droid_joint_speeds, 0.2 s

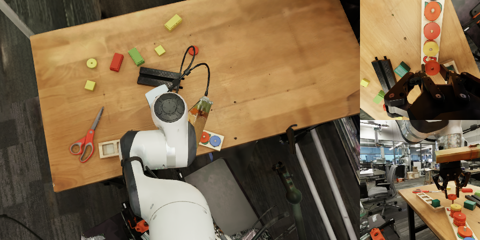R joints -20 -24 2 -163 3 147 -67, 368 -125 81, 13 -5 -99, -71 69 -13, 35. Camera 119 -40 1118, 23 -11 -97, -44 -90 0

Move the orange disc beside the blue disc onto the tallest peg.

[-0.01, 0.10, 0.00, 0.04, 0.00, 0.08, 0.02, 1.00]
